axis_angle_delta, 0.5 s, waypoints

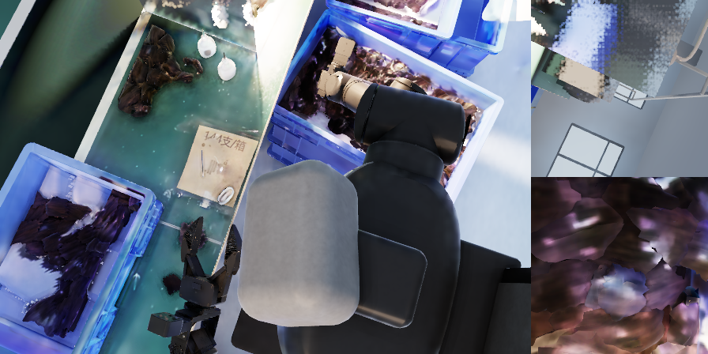R 123 -632 -264, -2 -45 -89, -100 4 1, 21. L 256 -35 206, 14 -97 20, -91 -4 41, 73. Camera 129 35 1084, 7 -21 -98, -94 -33 0

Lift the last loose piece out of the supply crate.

right position: 0.8 1.4 0.0; rotation: 0.05 -0.08 -1.00 7.0; gripper: 6.0
left position: 0.0 0.0 0.0; rotation: 0.61 0.14 -0.78 0.1; gripper: 7.3
